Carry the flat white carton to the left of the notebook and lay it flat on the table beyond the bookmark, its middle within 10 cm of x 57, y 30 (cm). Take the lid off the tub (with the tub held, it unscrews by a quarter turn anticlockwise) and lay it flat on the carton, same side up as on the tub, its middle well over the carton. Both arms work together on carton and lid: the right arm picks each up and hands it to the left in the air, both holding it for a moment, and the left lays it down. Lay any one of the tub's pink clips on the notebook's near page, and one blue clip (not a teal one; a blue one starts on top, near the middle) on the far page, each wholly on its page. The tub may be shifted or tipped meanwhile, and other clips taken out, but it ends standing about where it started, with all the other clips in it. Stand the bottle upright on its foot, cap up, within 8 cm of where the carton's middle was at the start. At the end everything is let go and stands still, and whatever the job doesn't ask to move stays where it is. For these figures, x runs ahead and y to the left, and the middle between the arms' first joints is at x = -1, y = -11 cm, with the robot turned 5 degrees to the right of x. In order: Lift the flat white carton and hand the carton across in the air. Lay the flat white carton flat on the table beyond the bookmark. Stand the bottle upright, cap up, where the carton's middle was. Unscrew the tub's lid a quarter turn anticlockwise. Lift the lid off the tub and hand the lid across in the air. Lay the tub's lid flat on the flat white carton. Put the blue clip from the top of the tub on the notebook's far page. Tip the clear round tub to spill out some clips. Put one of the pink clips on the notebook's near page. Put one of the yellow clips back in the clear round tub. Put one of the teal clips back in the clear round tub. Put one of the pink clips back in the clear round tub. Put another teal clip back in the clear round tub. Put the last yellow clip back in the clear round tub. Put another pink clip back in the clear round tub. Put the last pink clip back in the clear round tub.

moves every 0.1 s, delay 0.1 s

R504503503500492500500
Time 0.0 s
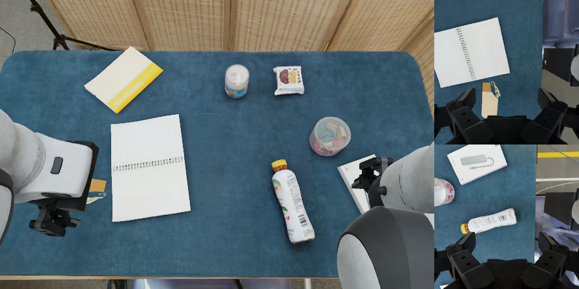C568 R561632273502600501496501400085e553550154 L439635281502600500493500400085e428550163

R508506507499484500500
R518513516499478500500
R527520524499475500500
R524519522499481500500
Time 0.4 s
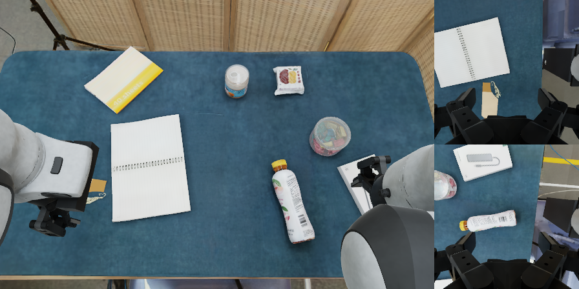C568 R565633275502600502512502401085e554549156 L439635281502600500493500400085e428550163

R526522525498482500500
R527524528498483500500
R530525531498482500500
R533528532498482500500
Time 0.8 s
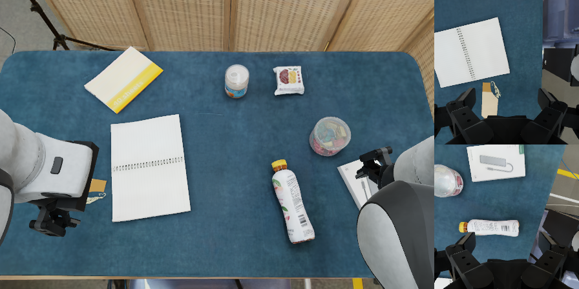C568 R572639281501600502528502404085e557545165 L439635281502600500493500400085e428550163

R535530533498482499500
R535532534498483499500
R525524526498487499500
R525525526498487499500
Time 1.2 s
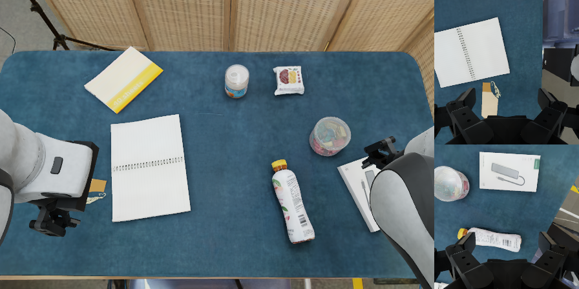C568 R581647289500600502541501409085e559542178 L439635281502600500493500400085e428550163

R526526527499487499500
R530529529499485499500
R524524523499489499500
R525527524498489500500
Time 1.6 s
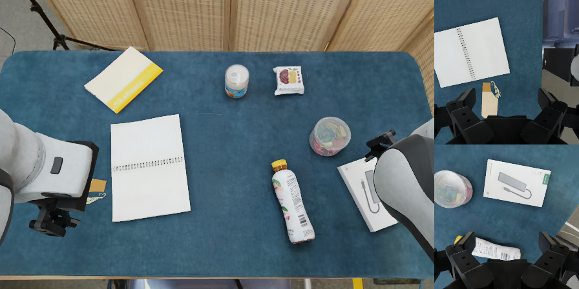C568 R588653295501600501551501414085e561541189 L439635281502600500493500400085e428550163

R524529526499488500500
R527532529499486501500
R520526523499489501500
R521530524499489501500
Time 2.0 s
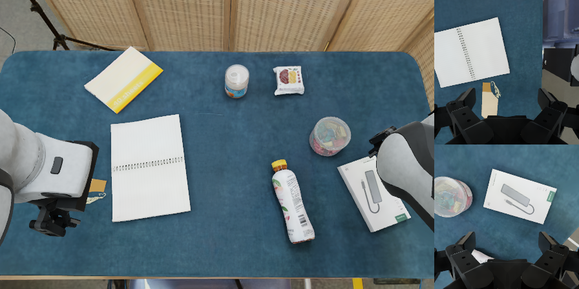C568 R595660301501600500561500420085e562542200 L439635281502600500493500400085e428550163

R521533525500488501500
R524537528500486501500
R520530522500489501500
R521534521499488501500
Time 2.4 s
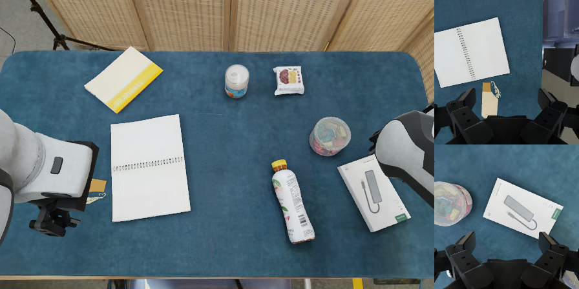C568 R600668307501600500569500428085e563544211 L439635281502600500493500400085e428550163

R521537521499487501500
R522539521500486501500
R520534518500489500500
R517533514500492500500
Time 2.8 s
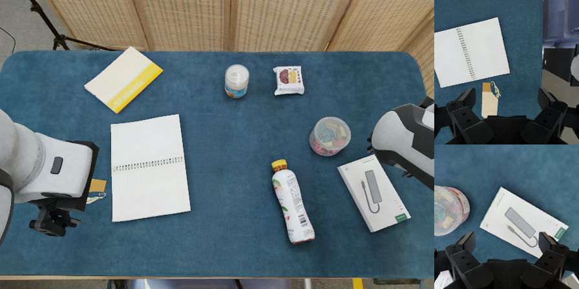C568 R604677311501600500577500436085e564548222 L439635281502600500493500400085e428550163

R512530512500494501500
R508527510500496501500
R506524509501497501500
R505521508
